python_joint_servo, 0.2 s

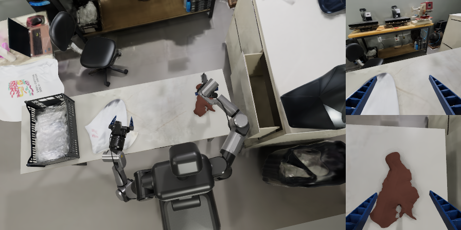R joints -83 -62 60 -77 109 -84 125, 539 -284 140, 33 -13 -94, 0 -99 13, 100. L joints 4 30 31 -135 -120 -58 -76, 438 317 212, 94 -24 -25, -26 -96 -4, 101. Camera 11 -3 1570, 27 -1 -96, -18 -98 -4
right.servo_j([-1.455, -1.076, 1.044, -1.348, 1.902, -1.474, 2.188])
right.gripper.move(0.100)
left.servo_j([0.063, 0.531, 0.545, -2.363, -2.092, -1.008, -1.325])
left.gripper.move(0.101)

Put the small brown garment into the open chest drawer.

right.servo_j([-1.575, -0.991, 1.236, -1.341, 1.819, -1.482, 2.319])
right.gripper.move(0.101)
